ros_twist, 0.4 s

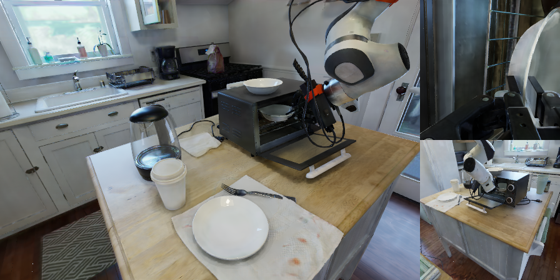R 681 -208 117, 78 -3 -62, 62 -4 78, 15. Camera 298 463 407, 71 -53 -46, -63 -78 -7

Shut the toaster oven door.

twist: {linear: {x: 0.000, y: 0.002, z: 0.002}, angular: {x: 0.00, y: 0.00, z: 0.00}}
gripper: {position: 0.022}
